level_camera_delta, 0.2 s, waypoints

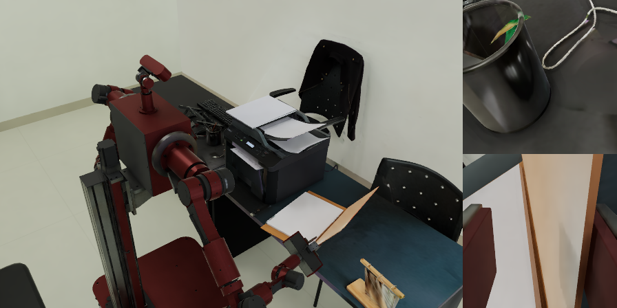R 345 1246 1182, 63 22 74, 57 52 -64, 28. L -174 1183 1951, 75 40 52, 44 28 -85, 92. Camera 1334, 0 56 83, 100 0 0

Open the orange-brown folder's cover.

R508517498519509531519 L500500500500500500499
